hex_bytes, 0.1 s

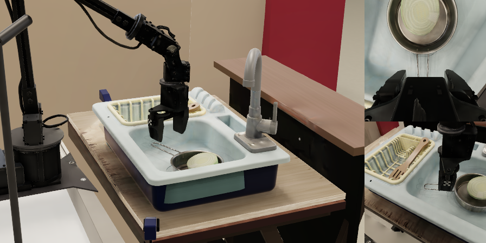R -24 461 1103, -3 100 1, -69 -2 -73, 53. Camera 560, 0 37 93, 100 -1 0

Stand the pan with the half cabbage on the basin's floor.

7F880B7457F37F5801000
